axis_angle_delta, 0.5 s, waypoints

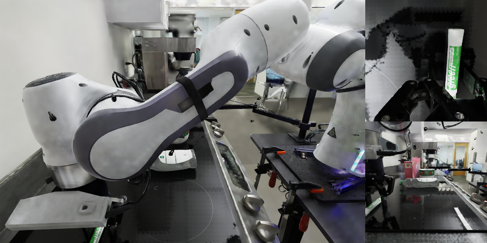R 750 233 11, -2 -1 -100, 100 0 -2, 49. Camera 573 511 403, -3 -91 -40, -100 4 0

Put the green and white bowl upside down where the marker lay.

position: -0.3 -1.5 9.1; rotation: 0.80 -0.30 0.52 1.9; gripper: 4.9
